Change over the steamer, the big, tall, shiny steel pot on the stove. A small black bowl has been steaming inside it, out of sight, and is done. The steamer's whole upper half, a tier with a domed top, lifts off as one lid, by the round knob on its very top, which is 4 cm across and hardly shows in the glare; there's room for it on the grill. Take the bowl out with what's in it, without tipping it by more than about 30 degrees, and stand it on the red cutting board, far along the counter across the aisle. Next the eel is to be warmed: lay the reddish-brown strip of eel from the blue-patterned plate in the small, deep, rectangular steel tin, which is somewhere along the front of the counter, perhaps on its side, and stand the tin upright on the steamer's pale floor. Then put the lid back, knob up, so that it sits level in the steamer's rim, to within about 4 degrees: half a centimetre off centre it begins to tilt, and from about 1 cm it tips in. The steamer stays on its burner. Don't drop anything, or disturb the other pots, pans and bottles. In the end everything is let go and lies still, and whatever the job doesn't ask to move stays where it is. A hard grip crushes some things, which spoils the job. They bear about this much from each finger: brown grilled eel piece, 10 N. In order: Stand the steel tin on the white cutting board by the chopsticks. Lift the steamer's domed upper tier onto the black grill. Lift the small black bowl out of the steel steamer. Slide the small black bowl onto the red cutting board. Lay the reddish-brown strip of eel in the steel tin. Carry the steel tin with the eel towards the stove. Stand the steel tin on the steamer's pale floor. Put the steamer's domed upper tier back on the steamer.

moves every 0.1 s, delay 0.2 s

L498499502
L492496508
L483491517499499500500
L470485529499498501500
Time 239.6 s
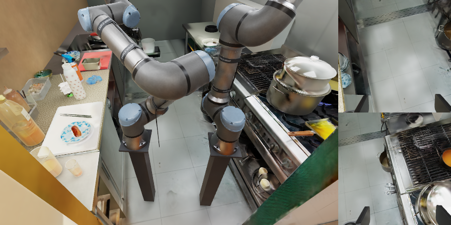C543 R635519480503588548600499494088 L443596492504588547599501490087

L457481542498497501500
L444479555497496501500
L431480569497496501500
L419484582496495502500
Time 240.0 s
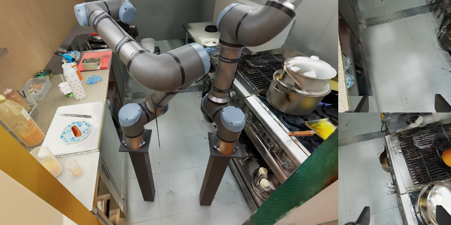C543 R635519480503588548600499494088 L437593498503589546600501491087

L409492594496495502500
L427496575497496502500
L421505583496496502500
L415516591496495502500
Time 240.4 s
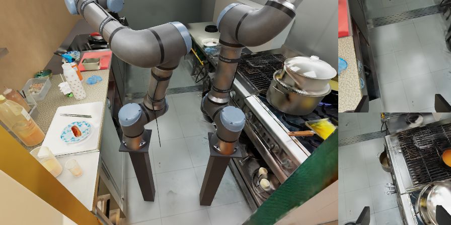C543 R635519480503588548600499494088 L417588519500590543600502496087

L431516574497496502500
L422528586497495502500
L415541594496495502500
L431536577497496501500
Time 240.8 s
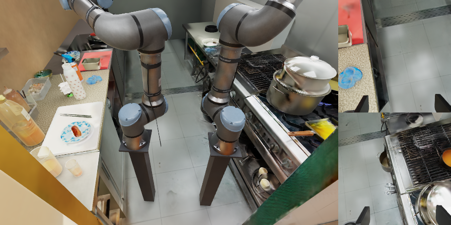C543 R635519480503588548600499494088 L399591539497592540600504499087

L423550586497495502500
L419565592497495502500
L436555574497496502500
L431570580497495502500
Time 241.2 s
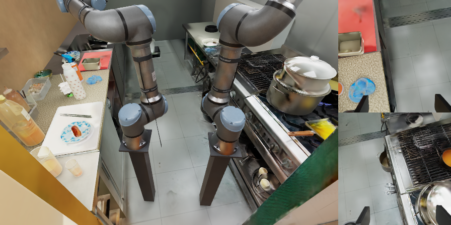C543 R635519480503588548600499494088 L382600557494593537600505502087

L430584581497495502500
L445570564497496502500
L443582567497496502500
L445591565497496502500
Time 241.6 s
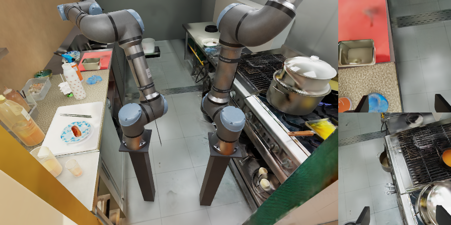C543 R635519480503588548600499494088 L366616576491593535600507506087

L445602566497495502500
L458582551498496502500
L463584546498496502500
L468580540498497502500
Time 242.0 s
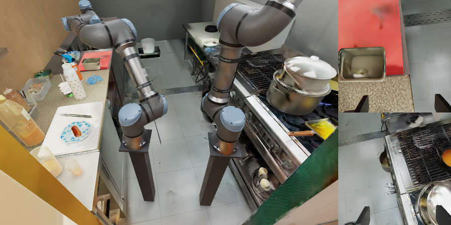C543 R635519480503588548600499494088 L351640594488594532599509510087

L471578536498497502500
L476570530498498501500
L482554522
L489536515
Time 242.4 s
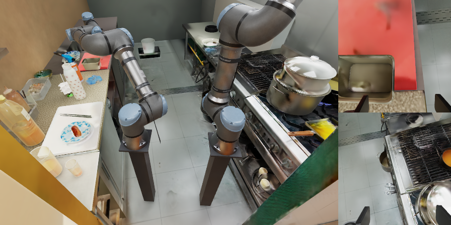C543 R635519480503588548600499494088 L343658603486594530599511513087

L494522509
L497512505
L499506503
L500503502
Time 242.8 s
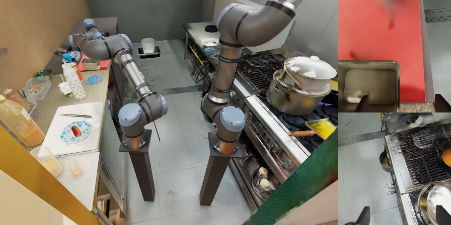C543 R635519480503588548600499494088 L341667607486595529599511513087

L500502501
hold
hold
hold
